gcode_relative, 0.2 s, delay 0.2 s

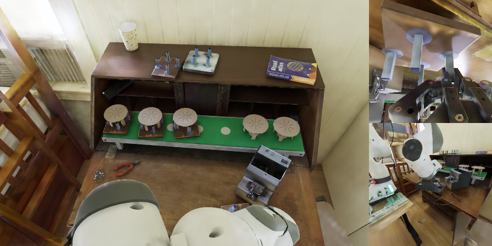R 242 -334 61, 69 24 -68, -34 94 -1, 13. Camera -18 -202 947, 64 -1 -77, -6 -100 -4

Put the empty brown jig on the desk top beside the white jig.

G91 G1 X0.0 Y0.6 Z-1.1 A0.0 B0.1 C-0.3 S0.0
